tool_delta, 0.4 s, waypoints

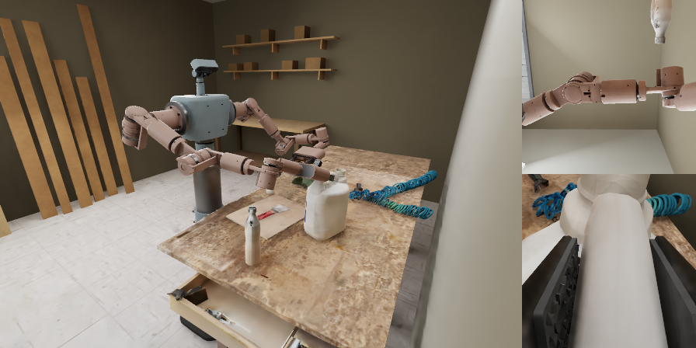R 284 397 1044, 76 38 53, 61 -14 -78, 28. L 187 432 1331, -62 17 -77, 78 -1 -63, 82. Camera 662, 0 34 94, 100 0 0

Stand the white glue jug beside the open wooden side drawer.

R521501486501499500480 L500500500500500500501
